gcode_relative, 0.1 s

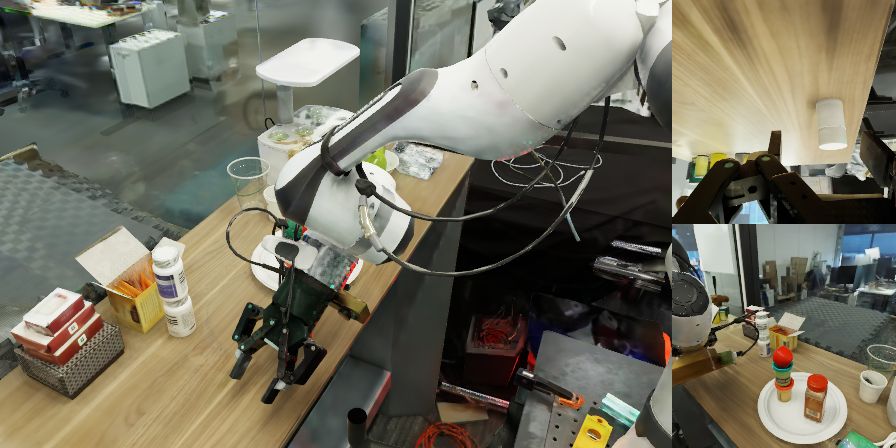R 543 237 79, 16 73 -66, -98 22 0, 57. Camera 201 630 702, 39 -72 -57, -88 -47 0

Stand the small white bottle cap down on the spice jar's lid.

G91 G1 X-2.9 Y10.0 Z-3.1 A1.0 B-0.2 C-0.3 S56.7
